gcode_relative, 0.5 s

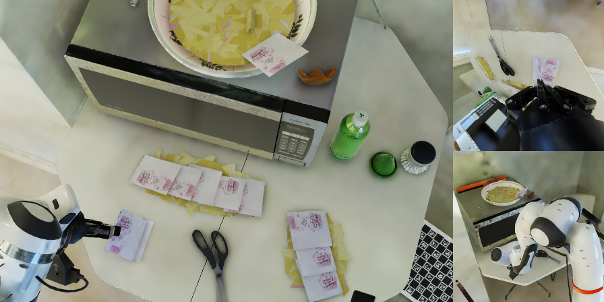R 473 120 83, 29 -47 -84, -7 86 -50, 2. Camera 372 -212 1218, 31 14 -94, 38 -92 -2

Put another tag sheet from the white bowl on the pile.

G91 G1 X-1.1 Y17.8 Z-19.5 A0.3 B0.2 C0.1 S22.9
